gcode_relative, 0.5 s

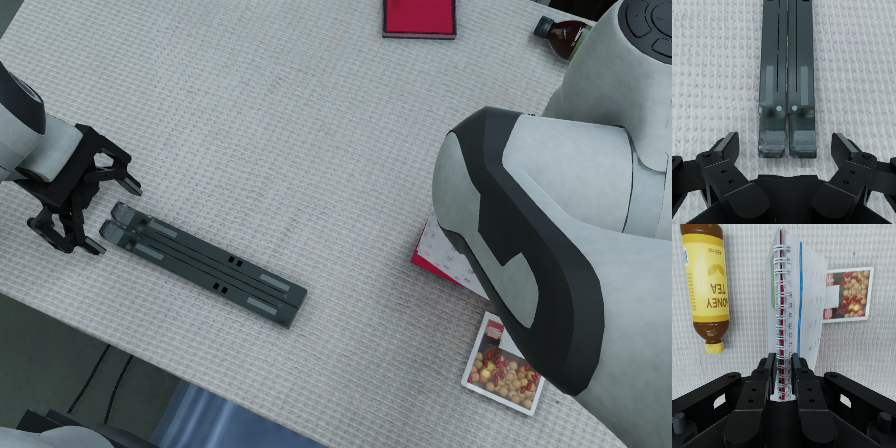R 457 -112 192, 0 0 -100, -100 4 0, 13. L 311 360 27, -1 -46 -89, -100 3 0, 81. Camera 128 -34 885, 32 14 -94, 41 -91 0

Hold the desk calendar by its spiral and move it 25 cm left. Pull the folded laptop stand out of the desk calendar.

T1 G91 G1 X-0.2 Y57.0 Z-0.1 A0.0 B0.0 C0.0 S0.2
T2 G91 G1 X-0.1 Y14.7 Z27.2 A-0.1 B-0.1 C0.0 S84.7
